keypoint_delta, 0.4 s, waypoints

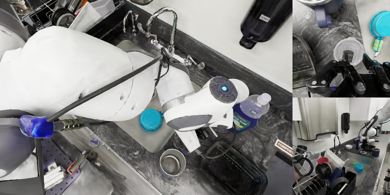R 170 717 225, -1 100 5, -52 -5 85, 41. Camera 773, 0 89 45, 100 1 0

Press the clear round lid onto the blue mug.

R507509500504497484500503492
